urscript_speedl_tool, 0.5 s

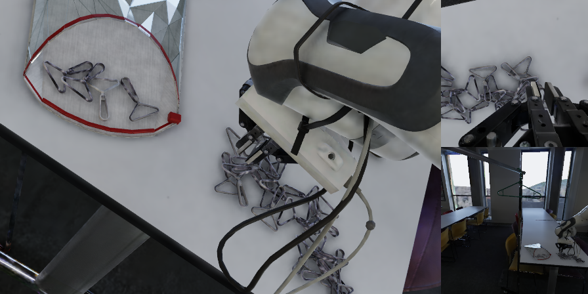R 372 614 406, 0 100 -1, -82 1 57, 13. Camera 696, 41 76 50, 88 -47 0

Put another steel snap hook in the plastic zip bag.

speedl(in_tool([0.045, 0.129, 0.018, -0.02, -0.05, -0.41]), a=5)
rq_move(255)
